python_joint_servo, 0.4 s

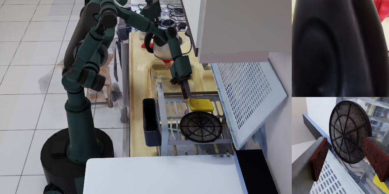R joints 87 89 94 92 116 -66 24, 603 -542 318, 17 -78 -60, -13 58 -80, 37. L joints -113 82 65 -116 6 -44 1, 540 167 231, 25 -21 -95, 46 89 -7, 52. Base. Head 20 49. Camera 366 -1680 1270, 5 76 -64, 100 -6 0
right.servo_j([1.526, 1.562, 1.647, 1.608, 2.023, -1.146, 0.423])
right.gripper.move(0.037)
left.servo_j([-1.979, 1.427, 1.142, -2.030, 0.106, -0.772, 0.010])
left.gripper.move(0.052)
base.move(0.000, 0.000, 0.000)
head.move(0.351, 0.852)

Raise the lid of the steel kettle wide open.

right.gripper.move(0.036)
left.servo_j([-1.946, 1.499, 0.979, -1.997, -0.027, -0.773, 0.132])
left.gripper.move(0.011)
base.move(0.000, 0.000, -0.001)
